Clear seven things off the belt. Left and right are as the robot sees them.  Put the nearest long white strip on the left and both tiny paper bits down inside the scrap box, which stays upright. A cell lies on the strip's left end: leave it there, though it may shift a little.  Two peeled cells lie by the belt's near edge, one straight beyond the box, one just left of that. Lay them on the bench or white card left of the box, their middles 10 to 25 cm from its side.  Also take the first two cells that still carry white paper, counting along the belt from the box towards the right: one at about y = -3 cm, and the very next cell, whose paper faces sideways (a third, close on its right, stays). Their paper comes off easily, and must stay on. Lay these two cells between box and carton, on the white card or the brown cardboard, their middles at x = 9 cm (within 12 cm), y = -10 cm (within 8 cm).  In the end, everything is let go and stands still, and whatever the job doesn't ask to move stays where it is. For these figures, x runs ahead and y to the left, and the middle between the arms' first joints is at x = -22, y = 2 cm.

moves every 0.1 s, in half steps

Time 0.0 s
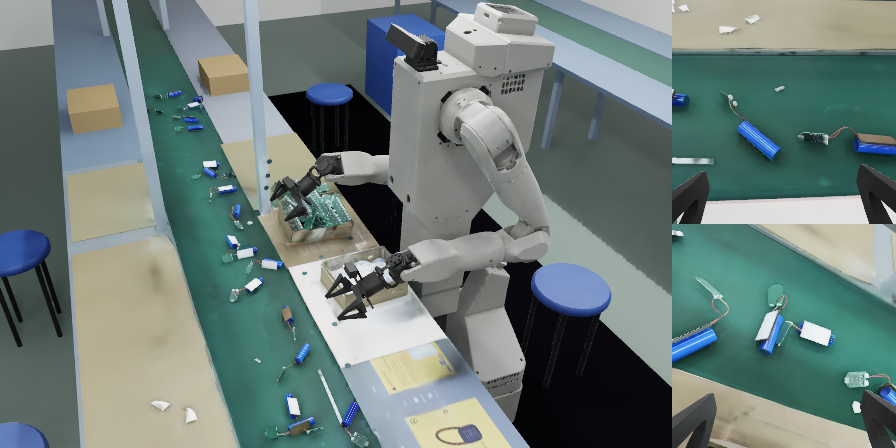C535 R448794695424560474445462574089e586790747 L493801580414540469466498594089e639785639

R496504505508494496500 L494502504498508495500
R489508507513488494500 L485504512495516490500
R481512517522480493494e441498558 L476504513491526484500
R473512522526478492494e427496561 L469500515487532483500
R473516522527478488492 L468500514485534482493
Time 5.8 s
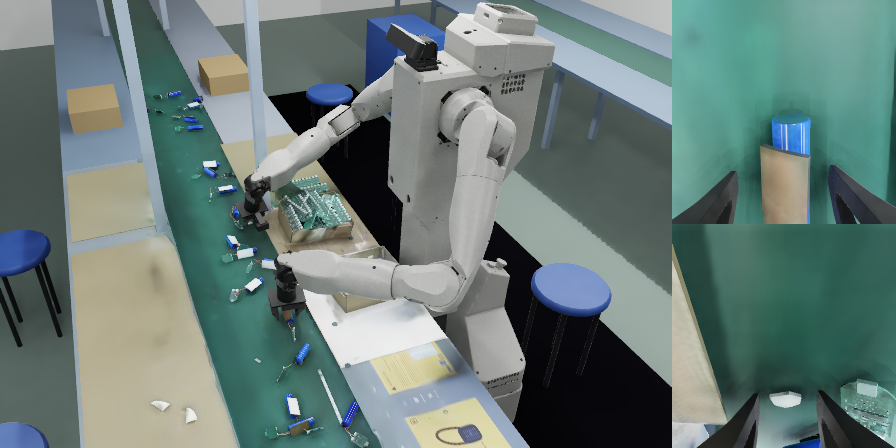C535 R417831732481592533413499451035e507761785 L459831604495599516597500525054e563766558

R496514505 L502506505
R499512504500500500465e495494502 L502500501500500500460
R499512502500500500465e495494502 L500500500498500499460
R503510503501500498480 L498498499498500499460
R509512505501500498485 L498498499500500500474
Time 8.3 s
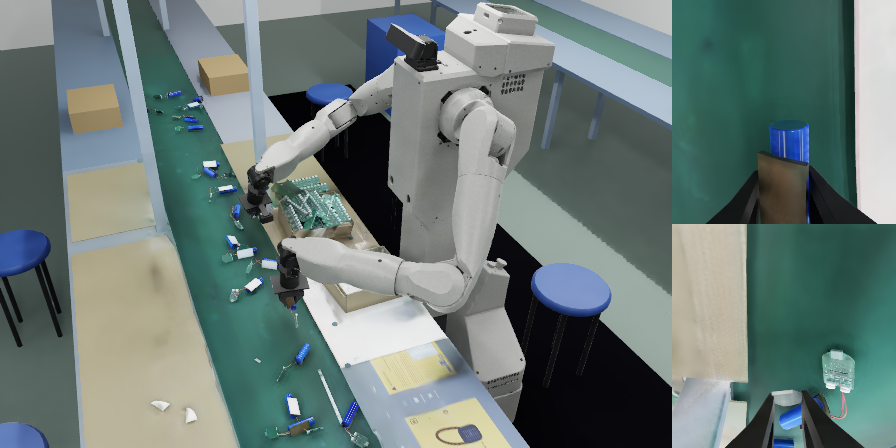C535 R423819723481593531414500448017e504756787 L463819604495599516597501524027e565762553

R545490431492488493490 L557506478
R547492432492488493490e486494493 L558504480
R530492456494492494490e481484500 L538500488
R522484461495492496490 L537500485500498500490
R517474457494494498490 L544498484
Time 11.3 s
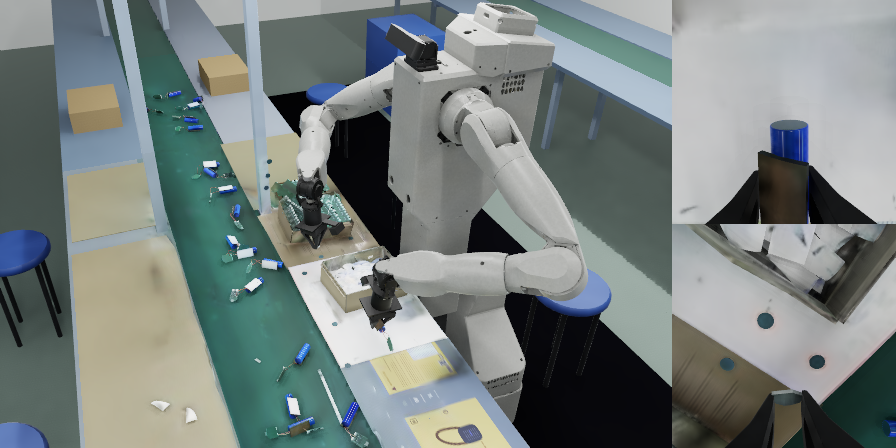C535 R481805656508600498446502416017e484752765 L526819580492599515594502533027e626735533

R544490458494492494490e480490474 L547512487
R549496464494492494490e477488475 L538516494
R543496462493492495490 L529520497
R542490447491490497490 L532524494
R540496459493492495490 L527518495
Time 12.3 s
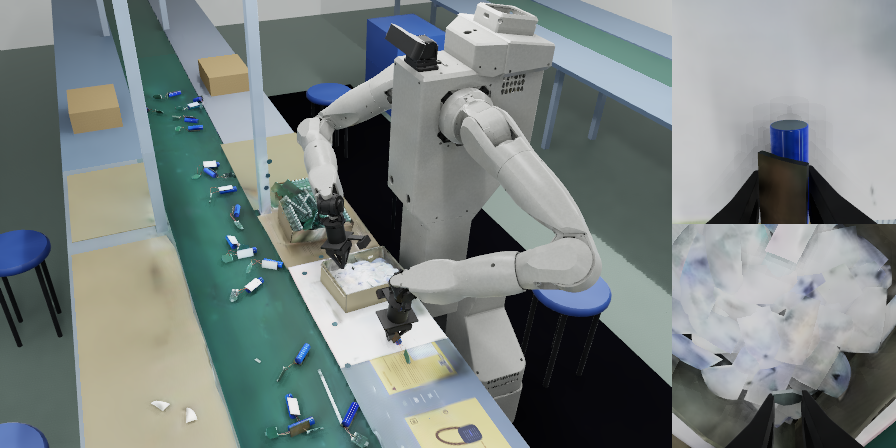C535 R502812638518598490456499410017e482757752 L536827577494599515594501533027e631728531

R508536494501498498516 L502510505503500499520
R506516502501500498516 L501506504502500501520
R499504502500500500514 L499502504502500501518
L501502504
L501500504
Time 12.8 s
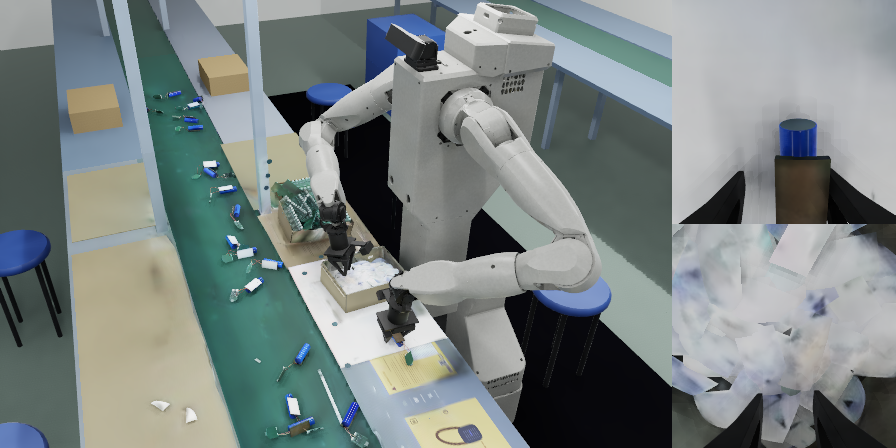C535 R504816638519598491457500410031e484759751 L536828577494599515594501533046e631729532

hold
hold
R498478499 L499480502
R500458500 L499460502
R498440499 L501442498
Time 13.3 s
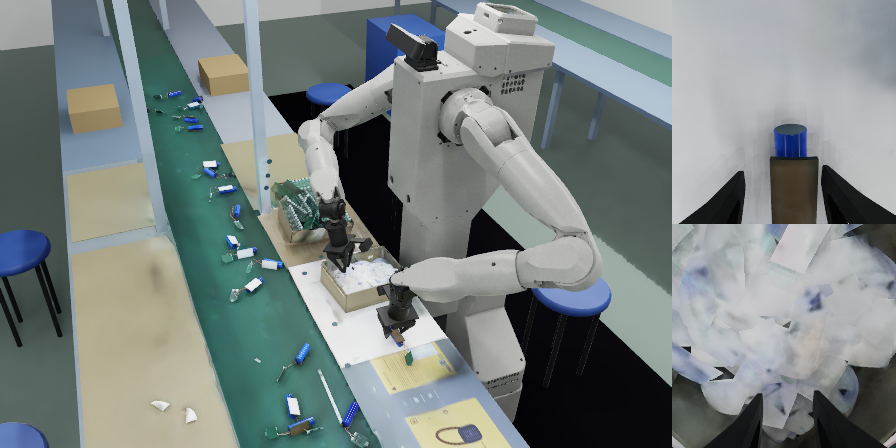C535 R503811638519598491457500410031e482758751 L536824578494598517594500533046e631726531

R499432497 L501434492
R501460498e480476497 L503460492
R501486498e488484498 L504488495
L503502499
L504502499
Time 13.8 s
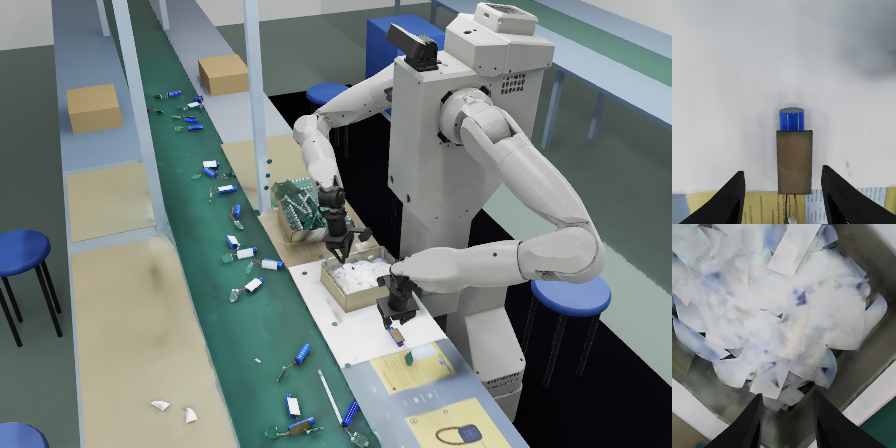C535 R502803637518598490457499410031e479754751 L536817578494598517595500532046e630719528

R503504503
hold
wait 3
R480484508499498502500 L473498493498508499500
R462470518501496503500 L448496486498516499500
R439478527502496505500 L416492485501518504500
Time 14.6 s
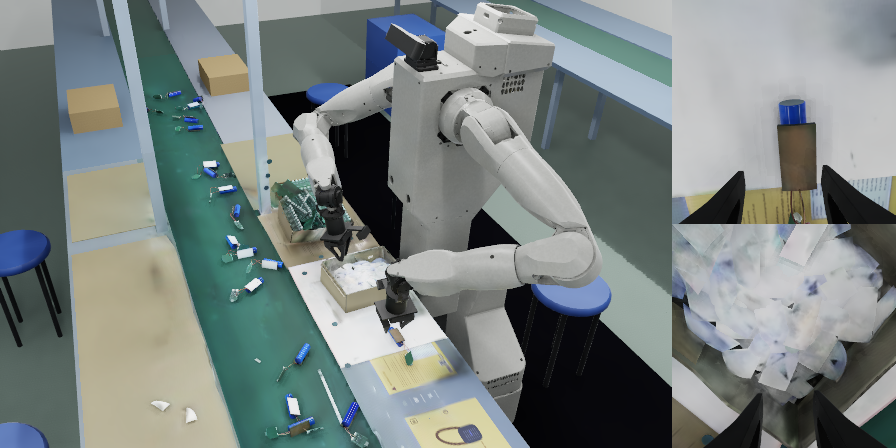C535 R499802640518598492459500409031e478752753 L534818576499599516596497527046e628724529

R450486514500498506500e478462515 L431488492502512507500
R451498519501496504500e481462519 L433488491502514505500
R441502528502494505500 L434494487502520501500
R447498517500498506500 L443498493501514503500
R445506523502498507506 L432490493502514507500
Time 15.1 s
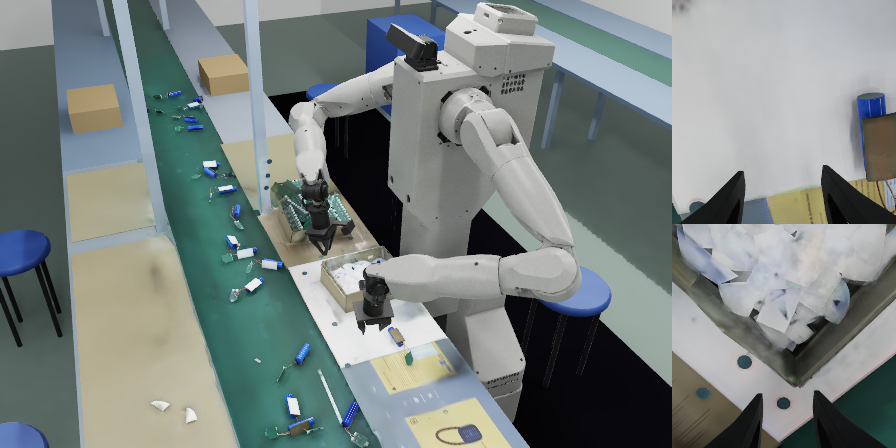C535 R488802646515599494462500408032e475745758 L519816573498599517599499514046e620737532

R440510526502494505506 L430488488501520503500
R429512528502494507500 L421494483499520502500
R448508522502498505500e490474518 L434490494501514504500
R449510524502498505500e490474516 L436488494501514504500
R440510526502494507500 L436492488502520501500
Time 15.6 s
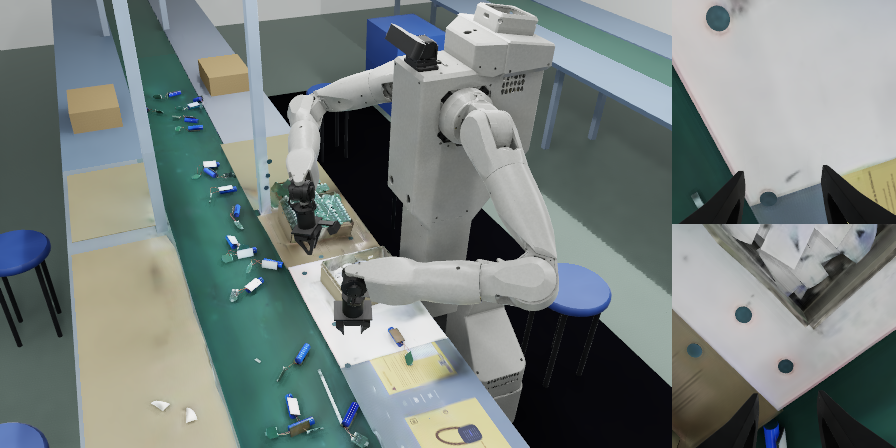C535 R475805651511599496467500406036e473740762 L506815569501599516600499498046e609745535

R427510527499494508500 L422496485502520501500
R445508523 L436488494501514504500
R447510524502498505505 L438488495501514504500
R440512526502496505505 L434490487502520501500
R431512527502494507500 L425496484500522500500
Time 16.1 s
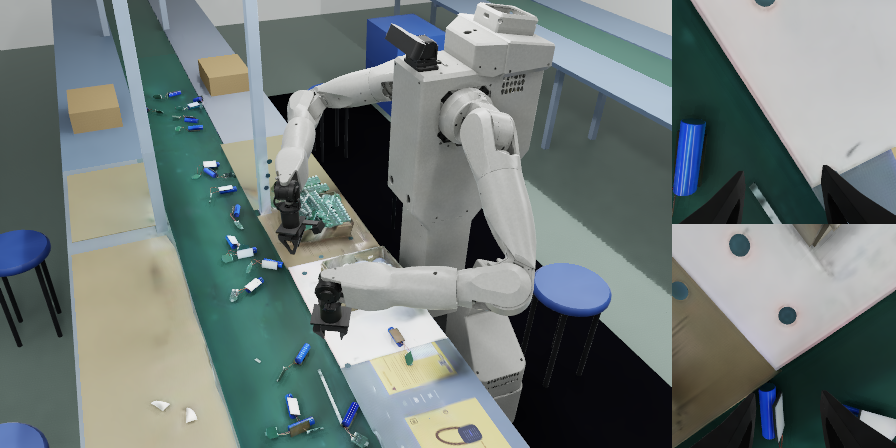C535 R461808657506600497471499404040e473737765 L491815565504599517598499483046e596751538

R448508522502498505500 L437488497501514504500
R452514523502498505500 L437490497501514503500e441496500
R450520523501494504500 L440500489500518500500e436492501
R450522523501494504500 L438504484500520500500
R455516520 L433488491501516504500
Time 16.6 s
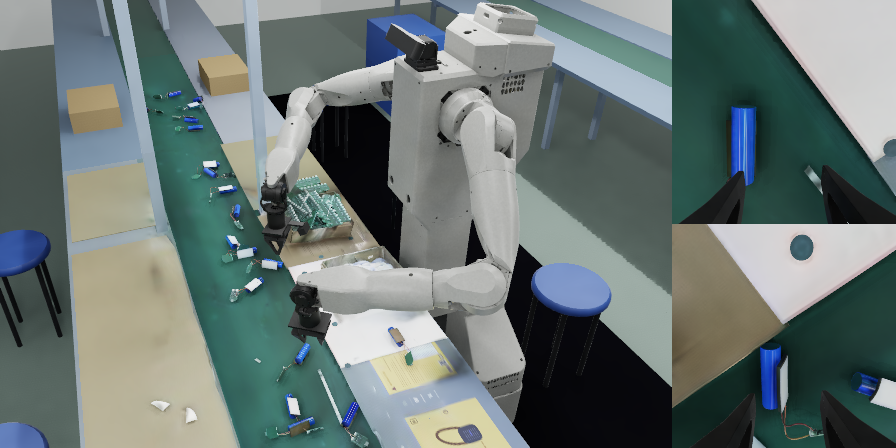C535 R449812663503600498474499403040e473736767 L478816563506599516595499469046e582752539

R470508513501498503500 L456486499501510504500
R481512506 L476504502500506500500e473488497
R489516502 L487518502501506498500e480486495
R490520503501498503500 L488516498
R490516503 L483504494499504502500
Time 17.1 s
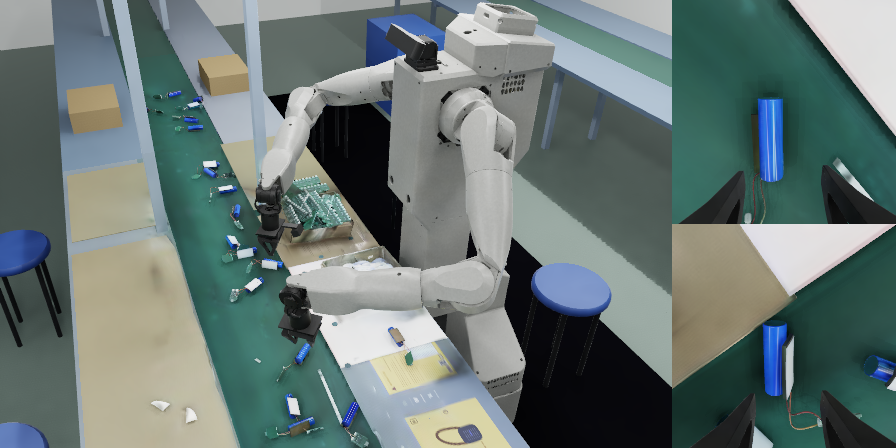C535 R444815665500600499475499403040e473736767 L473818562507599516593499464046e576751540

R494514500 L485506499
R494514498 L485506505
R494516500 L489510507502504501500e486490497
R496516501 L490512505e487488495
R498510499 L492500499
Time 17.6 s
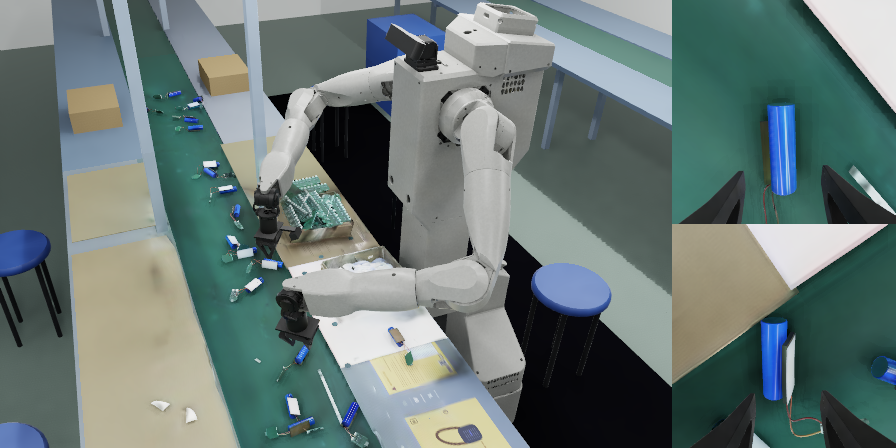C535 R442819666500600499475499403040e473736767 L471821563508598516592499462046e573751540

L489492494
L492492497
L496496499
hold
hold
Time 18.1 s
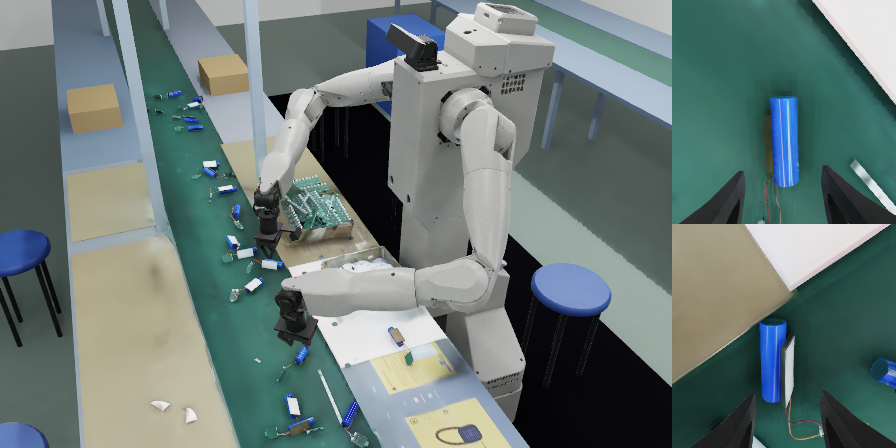C535 R443819665500600499475499403040e473737766 L470821563507599516593500462046e573750540

hold
hold
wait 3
R499520508500502500500 L502520501
R498540516500506500500 L503542503
R502554518 L506552506
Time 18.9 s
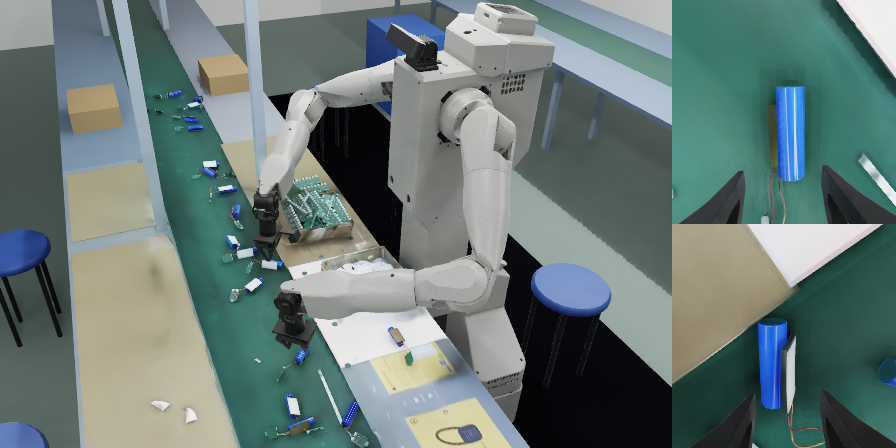C535 R442823666500600498474498404040e474738766 L469823561505599516593501463046e573751541

R505560515 L509556516
R505542504 L511546517
R503524499 L506530513
R501508498500500500460 L504514508500498500460
R496500499499500502460 L503506503500498500460
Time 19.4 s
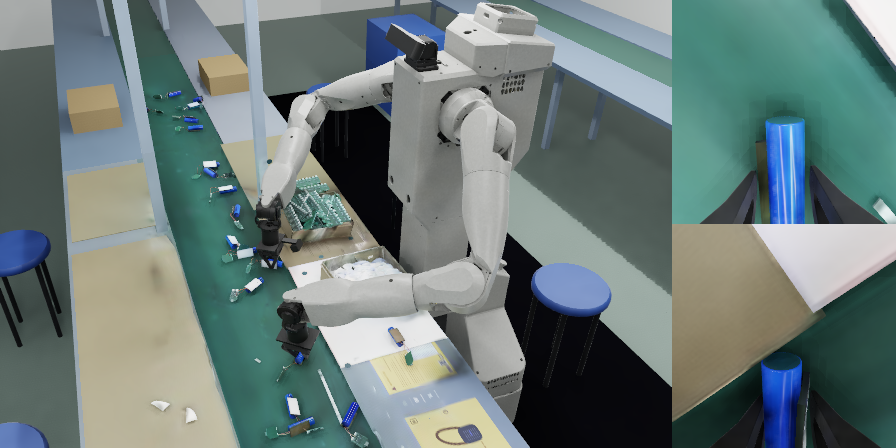C535 R443831667500600499473499404027e476741766 L471831564506598516593500462029e573754543

R497500501500502500474 L503504503500500500469
R499500502502502501475 L502502501500500500475
R499498502502500501475 L501502503500500500475
L501502503500500500475
R489494494 L501492503
R479492493 L500480500
